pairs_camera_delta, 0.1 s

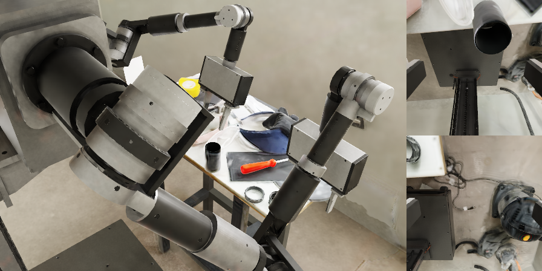R 245 133 845, 0 78 62, 61 49 -62, 82. L 27 -46 1081, -25 87 41, 62 47 -63, 72. Camera 795, 0 -78 -62

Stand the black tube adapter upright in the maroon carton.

R: position x=+0 y=+0 z=+0 rotation rx=+0.1 ry=-0.1 rz=+0.0 | L: position x=+13 y=+28 z=+5 rotation rx=+1.3 ry=-0.5 rz=-0.6 grip=-1
